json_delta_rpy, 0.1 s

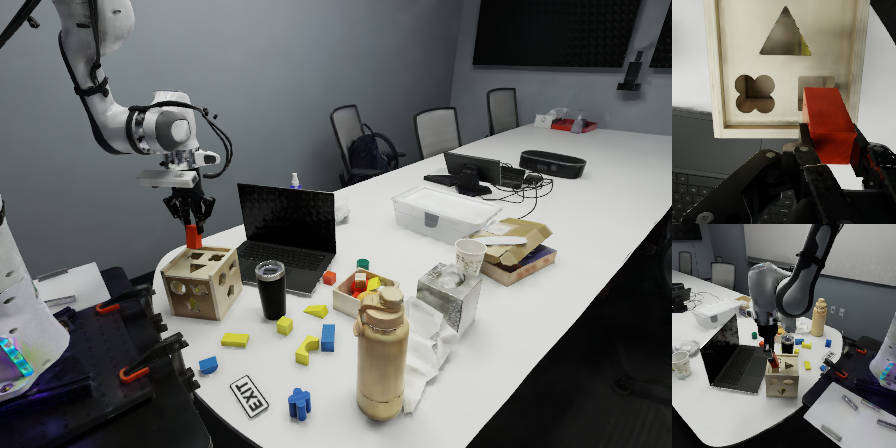R 379 251 204, -4 -5 -100, -64 77 -1, 29. Camera 118 -656 629, 58 69 -44, 76 -64 -2

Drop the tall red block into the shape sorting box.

{"arm": {"grip": 0.00}}
